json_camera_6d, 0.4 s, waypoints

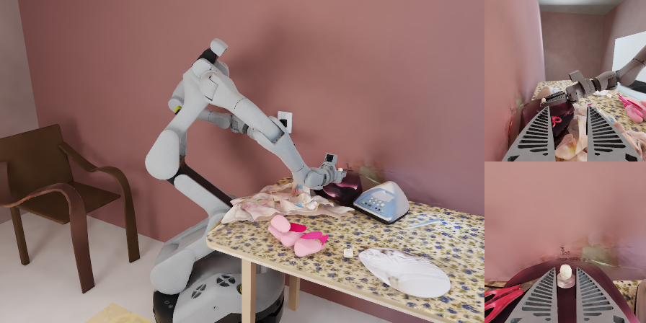R 468 50 2081, 50 -5 87, 86 18 -48, 34. L 221 -73 2120, 73 39 -56, -67 26 -69, 66. Base. Camera 887, 0 -94 -34
{"right": {"position": [0.468, 0.050, 2.081], "rotation": [0.137, -0.982, -0.134, 0.857, 0.185, -0.481], "gripper": 0.034}, "left": {"position": [0.221, -0.073, 2.120], "rotation": [0.127, -0.885, -0.448, -0.673, 0.255, -0.694], "gripper": 0.066}, "base": [0.000, 0.000, 0.000]}

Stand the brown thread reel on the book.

{"right": {"position": [0.467, 0.058, 2.085], "rotation": [0.137, -0.982, -0.134, 0.857, 0.185, -0.481], "gripper": 0.028}, "left": {"position": [0.221, -0.073, 2.120], "rotation": [0.128, -0.885, -0.448, -0.673, 0.255, -0.695], "gripper": 0.067}, "base": [0.000, 0.000, 0.000]}
